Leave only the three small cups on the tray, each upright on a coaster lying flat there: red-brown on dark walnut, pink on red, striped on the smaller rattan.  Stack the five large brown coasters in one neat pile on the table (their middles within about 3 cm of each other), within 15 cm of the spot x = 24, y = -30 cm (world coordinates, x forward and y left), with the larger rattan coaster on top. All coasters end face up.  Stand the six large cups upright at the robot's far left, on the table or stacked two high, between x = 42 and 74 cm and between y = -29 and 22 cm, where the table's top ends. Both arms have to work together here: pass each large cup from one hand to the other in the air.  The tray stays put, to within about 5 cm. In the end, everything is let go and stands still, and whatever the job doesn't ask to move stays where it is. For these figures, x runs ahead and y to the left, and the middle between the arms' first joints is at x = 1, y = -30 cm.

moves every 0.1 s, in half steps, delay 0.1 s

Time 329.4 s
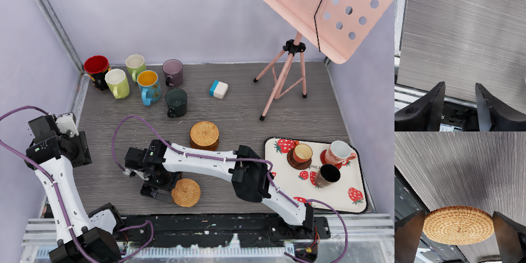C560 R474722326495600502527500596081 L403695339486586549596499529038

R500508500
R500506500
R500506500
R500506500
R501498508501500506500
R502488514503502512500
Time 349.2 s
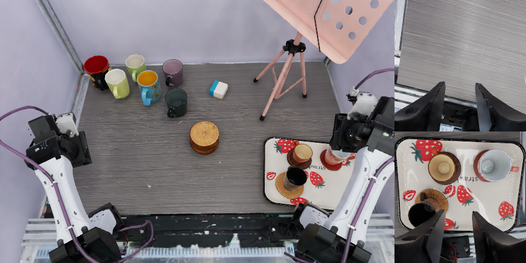C560 R598676345506579560600499491034 L403695339486586549596499529038

R490482503507494500500
R493482503507496500500
R495482504508496499500
R496486502507496500500
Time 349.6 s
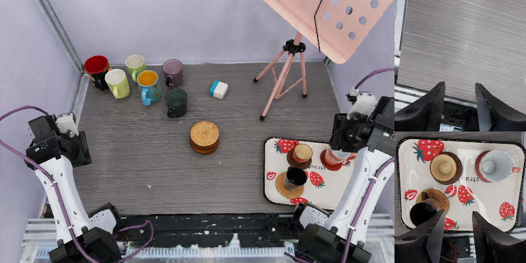C560 R597676345505579561600499492034 L403695339486586549596499529038

R497492500
hold
hold
hold
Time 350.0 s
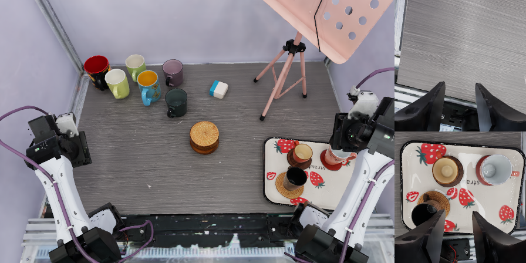C560 R597674346504577564600500494034 L403695339486586549596499529038

hold
hold
hold
hold
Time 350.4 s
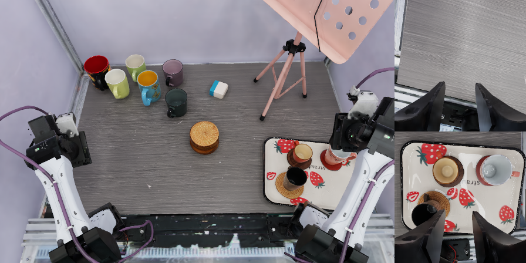C560 R597674346504577564600500494034 L403695339486586549596499529038

hold
hold
hold
hold
